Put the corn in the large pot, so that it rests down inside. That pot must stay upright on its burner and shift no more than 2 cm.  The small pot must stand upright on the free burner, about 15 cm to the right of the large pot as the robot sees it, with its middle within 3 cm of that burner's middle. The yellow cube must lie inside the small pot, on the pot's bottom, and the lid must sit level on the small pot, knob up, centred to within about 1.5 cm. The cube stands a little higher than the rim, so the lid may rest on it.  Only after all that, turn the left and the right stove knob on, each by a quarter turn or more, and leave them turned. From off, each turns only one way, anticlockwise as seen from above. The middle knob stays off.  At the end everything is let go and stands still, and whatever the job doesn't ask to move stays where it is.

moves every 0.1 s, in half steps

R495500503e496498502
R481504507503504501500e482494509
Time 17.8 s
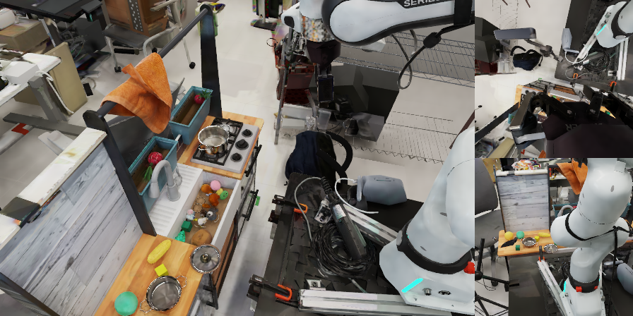C545 R547600410521597513492515401088e627517329

R455508514507508501500e462486517
R424514523512512501500e435480531
R391522529516518501500e406474544
R360534534517520502500e377472559
R330550533518524504500e350476568
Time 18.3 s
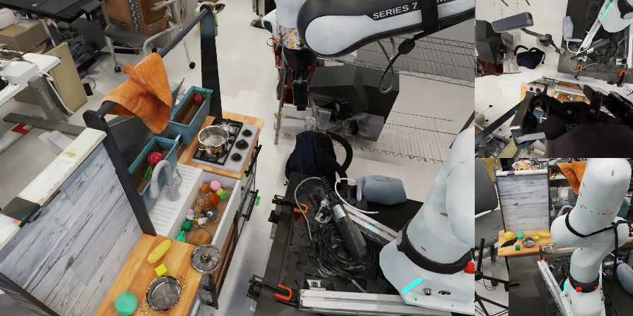C545 R533604412520596519484522404088e616514334

R307570527519526506500e327486575
R288594517517528507500e309500580
R273620500514528511500e297518582
R265646479512528514500e288538582
R328612485505522511500e342536561
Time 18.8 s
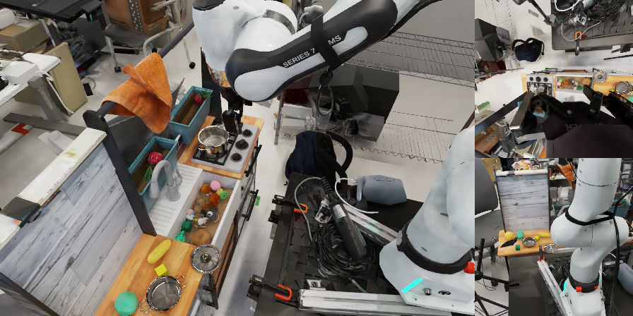C545 R497623410517595525468530410088e587515345

R331628472502522513500e343552558
R325644453502526517500e342570552
R306676420498530521500e330592549
R353640432497524515500e368576536
R359660417494524514500e365594535
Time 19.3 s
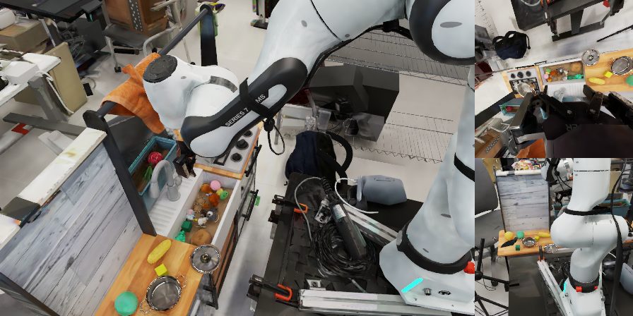C545 R469651397512597522453525415088e560526353

R364670406490528516500e370608531
R362690380486534521500e368626527
R371704362482536518500e371640521
R389704359480538517500e382646516
R409686367480536515500e400642511
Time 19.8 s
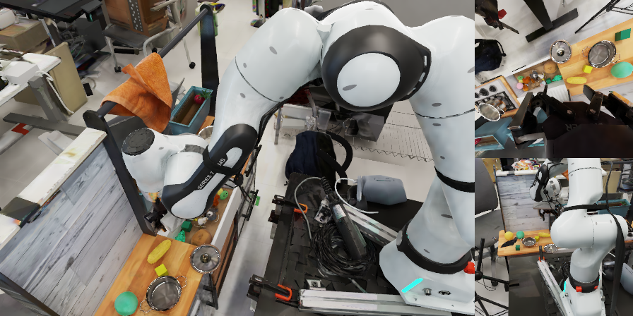C545 R450686372505599510435511424088e539546357

R426660383481534512500e420630507
R441630402485532510500e438612502
R453596425488526508500e457588500
R462562452492518506500e472562499
R470530477496512505500e484536499
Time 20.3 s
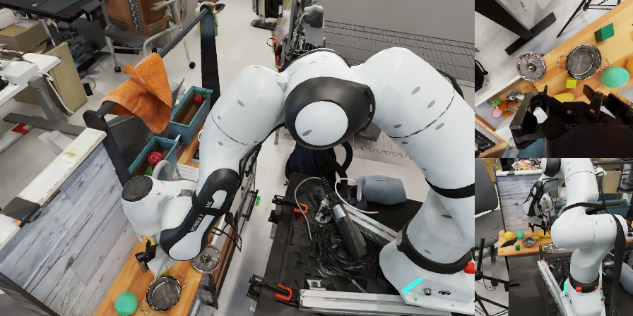C545 R444708355502600500424502435088e529563358

R474510493498508505500
R479498499500506504500
R484496499
R487498497
R488498499
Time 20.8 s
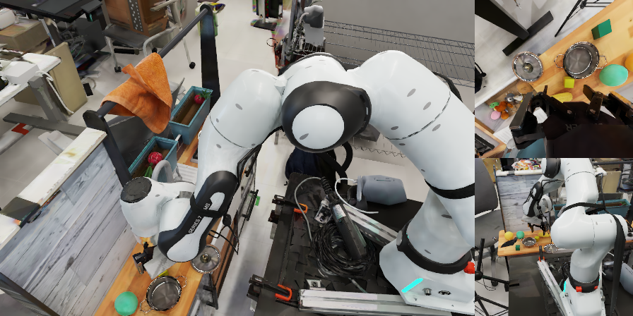C545 R442709355501600500423501436088e528565358

R490500498
R494500496
R496502497
hold
hold
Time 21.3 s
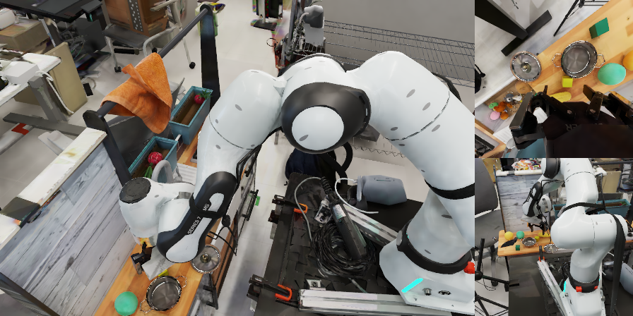C545 R441709354500600500422500437088e528565358

hold
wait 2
R485518501500502500468
R473532500500504500468
R469538500500504500470
R477546498501504497481
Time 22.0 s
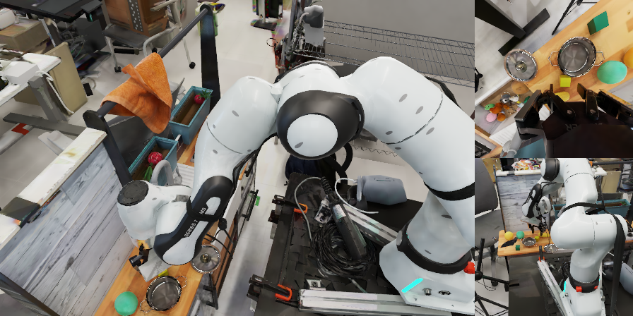C545 R438712354499600499422499438060e527569358

R487544500501504497491
R493540504
R496532506
R496526506
R496518506
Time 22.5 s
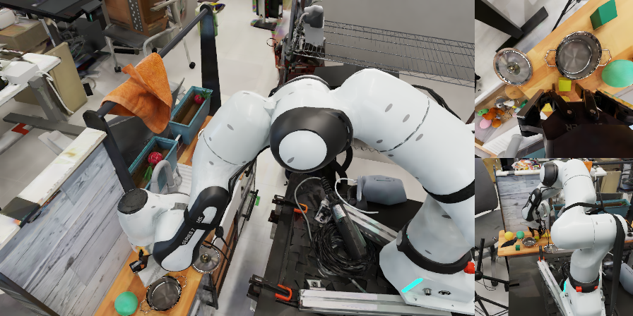C545 R437719354500600499421499439055e525576357

R498516505
R501516506
R503514505
R503510505
R501508506
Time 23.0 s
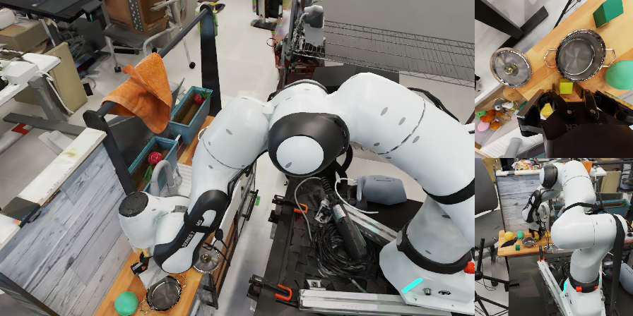C545 R437721354500600499421499439055e524578357

R501504506
R501502506
R500502504
R500502504
hold
hold
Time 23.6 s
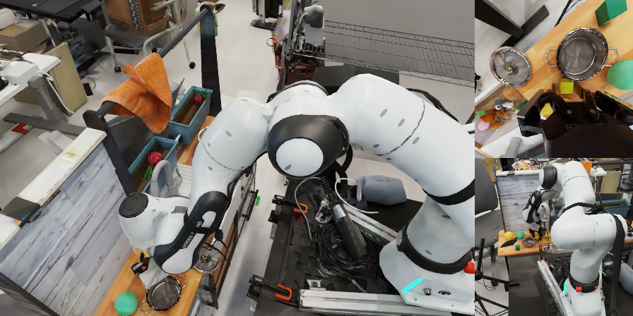C545 R437722354500600500421500439055e524578357

hold
hold
hold
hold
R500500500500500500460
R500500500500500500460
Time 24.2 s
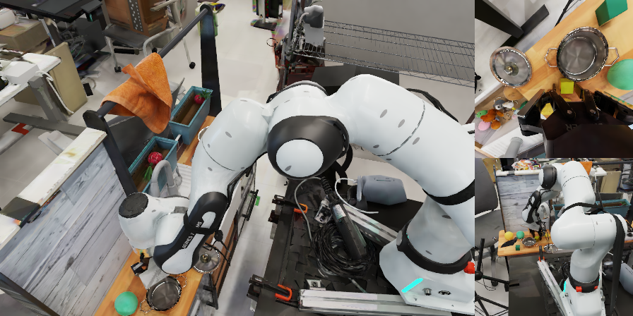C545 R437722354500600500421500439047e524578356

R504488500500500500460
R509474500500500500460
R511438499500500500468
R515402499500500500470
R519408497499500498470
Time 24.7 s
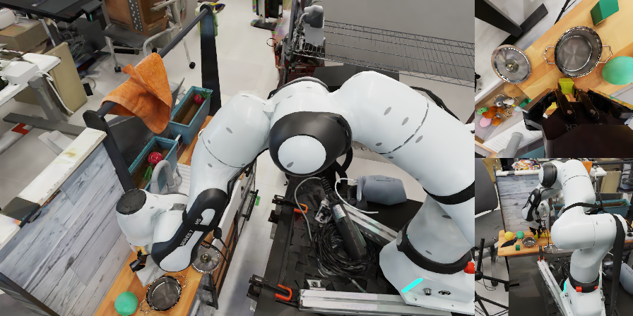C545 R435717355498600500420499439030e525575356

R527426495498500496470
R533454494499500494490
R537476492498500492490
R535484493496500493490
R531484495497500495490
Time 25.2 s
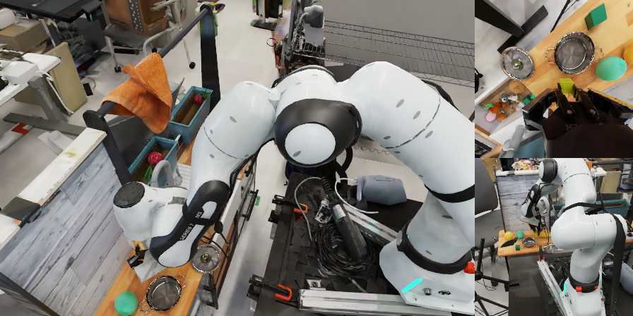C545 R436712355499600501420499440030e526570356

R523482497
R515482499
R509488500
R502494499
hold
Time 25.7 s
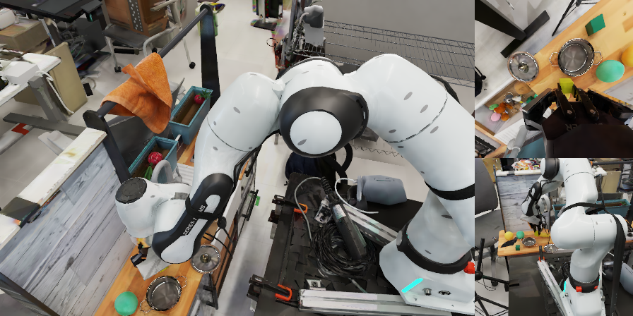C545 R439709354500600499420500440030e528566357

R497506499
R496506500
R496506502
R495506503
R494506501
R494506501
R494506501
R494506501
R495506494500482500490
R494506485500466500490
R495504478500454500490
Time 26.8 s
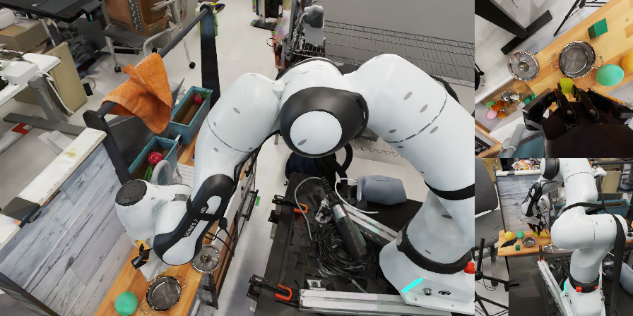C545 R440709353500600500426500433030e527566357

R498502474500448500490
R498502474500446500490
R501502475500446500490
R503502476499444498490
R504502478499444498490
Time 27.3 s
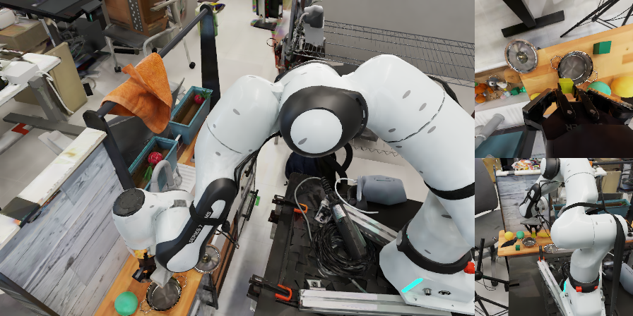C545 R439709347500600501451500413030e527567357

R504502478499444498490
R503502476499444498490
R505502475499444498490
R505502475499444498490
R505506475499444498490
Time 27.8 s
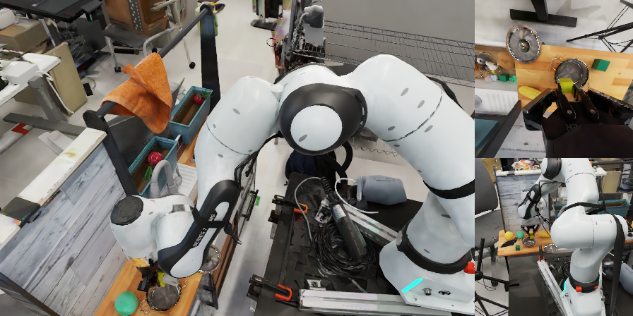C545 R440710342500600501484501401030e527568358

R506508477499444498490
R504514478499444498490
R503516480497444499490
R502520483497444499490
R500524487498444501490
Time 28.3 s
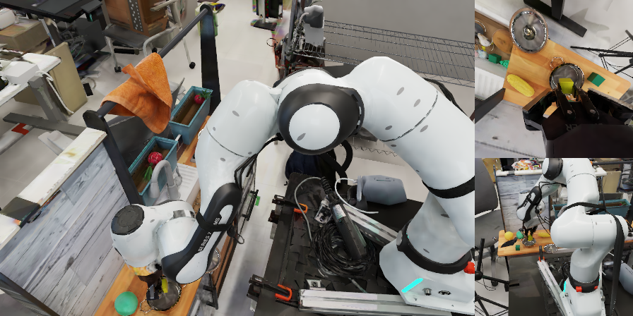C545 R441712338500600500518500402030e527570359

R496530493500460500490
R495532494500476500490
R491532496498488501490
R491530496498492501490
R488526495498494501490
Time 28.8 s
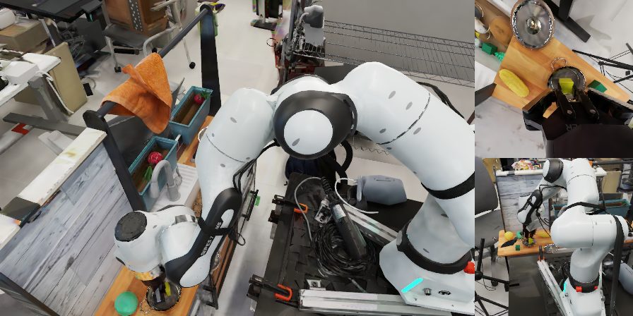C545 R442717337501600500529500404030e526574360

R487524496
R487522496
R487518496
R488514495
R488510495
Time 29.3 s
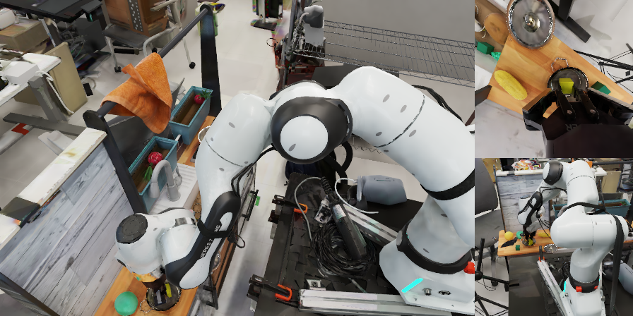C545 R442720337502600499529499404030e525577360

R488506495502496504490
R488506495502496504490
R488504495
R489506497
R491506500
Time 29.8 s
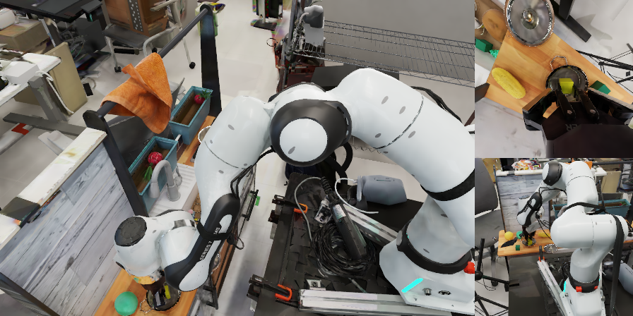C545 R441720336501600500530499405030e525577360

R495504503
R496504506501498502514
R500502504500498500512
R500500504500500500512
R501498502500500500506
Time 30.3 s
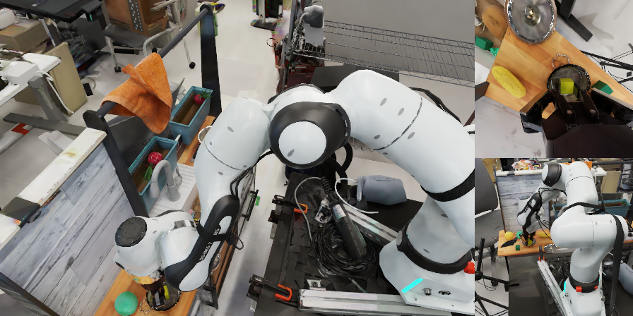C545 R440721337500600500531500405042e525578359

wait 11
R506488499
R508478498
R513464498503496501500
R517450498504492503500
R521442496509482504500
R522438495514476506500
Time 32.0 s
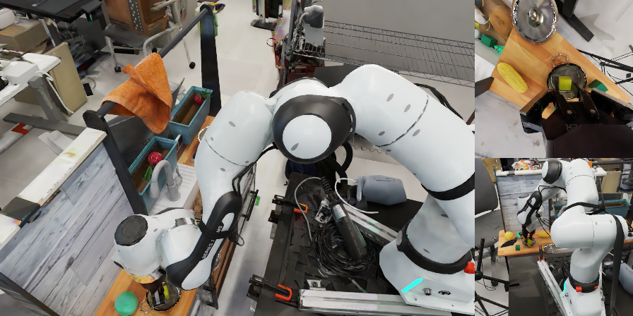C545 R440716336498600502536502407042e526574358

R527444491518470509500
R529452487521470510500
R534464483521468510493
R537472481521470510493
R538478478522470511495
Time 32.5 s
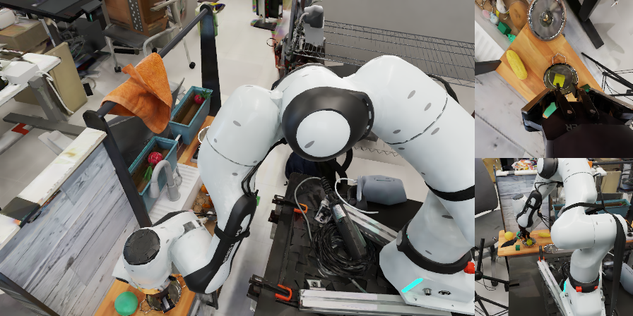C545 R444711332490599512555515418034e527565353

R540482477522470511500
R536490479519474511500
R532496484516478510500
R521500494511488508500
R513504500507496505500
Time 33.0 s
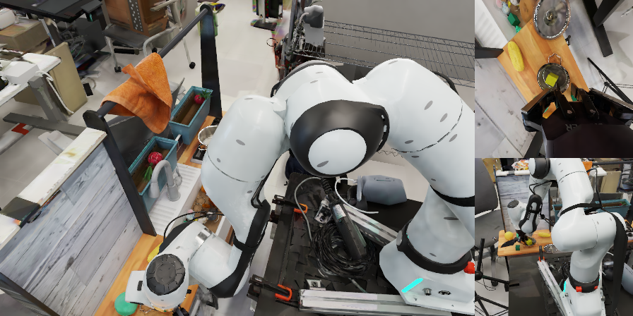C545 R448712328483597519567526430035e527562344

R505506504
R500510504
R499514503
R498522501
R499528498
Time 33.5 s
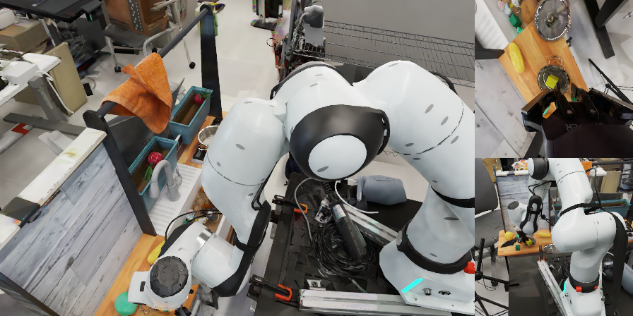C545 R449713329482596520567527431035e527563343

R498534496
R494536496
R491536496
R488530495
R490528494
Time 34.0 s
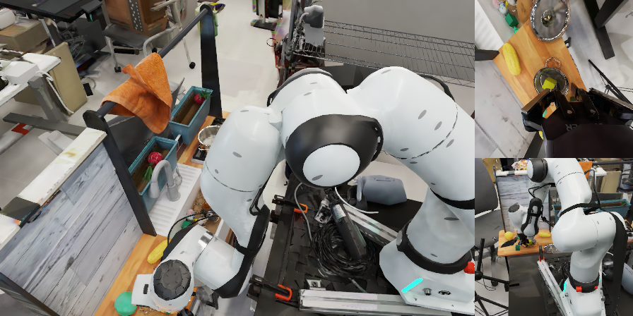C545 R450718329483596520567527431035e526565343

R492526493
R495524494
R498522492
R498518492
R496514493
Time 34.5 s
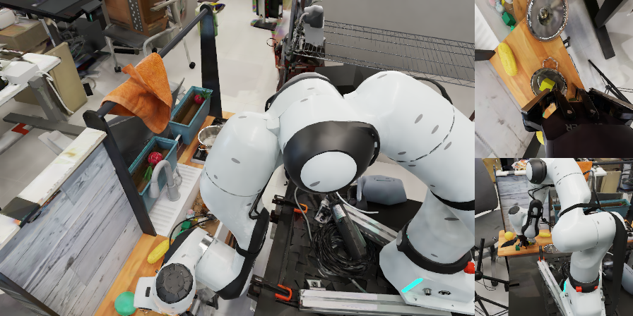C545 R451720329483596520567527431035e525567342

R495512496
R494510496
R494510496
R494510496
R496508497
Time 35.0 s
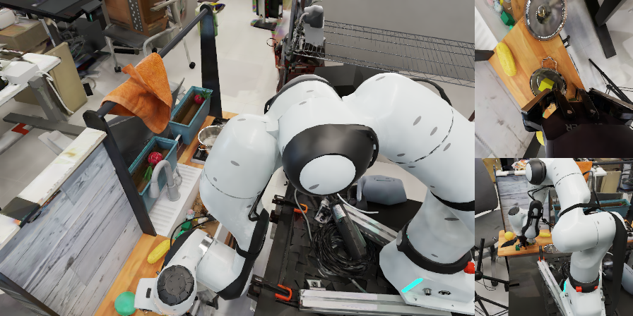C545 R450721328482596521566528430035e525568342

R496504497
hold
hold
hold
hold
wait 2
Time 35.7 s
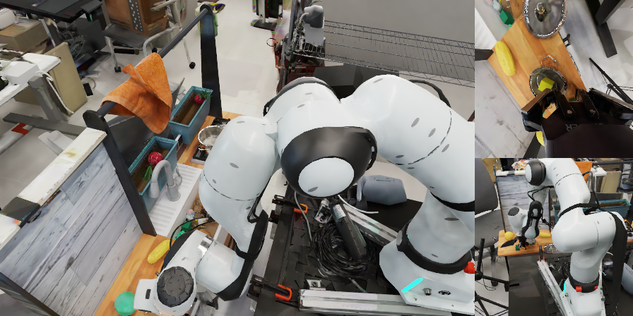C545 R450721328481596520566528430035e524569341

R503500501499498498465
R503500501499498498465
R505490502499498498468
R508480503499498498478
R512458501499498498489
